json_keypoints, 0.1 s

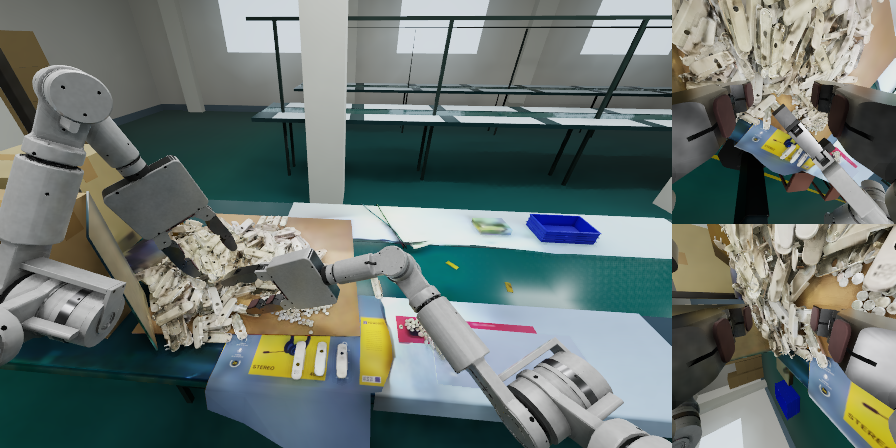R 590 265 71, 21 86 -46, -11 -45 -89, 100. L 629 331 172, 22 -20 -95, 57 -77 29, 101. Base. Camera 57 -1 662, 83 0 -55, 0 -100 0
{"right": {"points": [565.0, 161.5, 126.6, 596.7, 291.9, 124.3, 583.4, 238.0, 17.9]}, "left": {"points": [602.7, 355.5, 286.4, 663.2, 284.6, 189.6, 594.4, 377.6, 154.1]}, "base": [0.0, 0.0, 0.000]}

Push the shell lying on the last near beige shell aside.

{"right": {"points": [562.7, 168.9, 126.4, 601.9, 297.4, 124.7, 586.0, 244.1, 17.4]}, "left": {"points": [602.6, 355.3, 286.4, 663.3, 284.6, 189.5, 594.3, 377.6, 154.1]}}
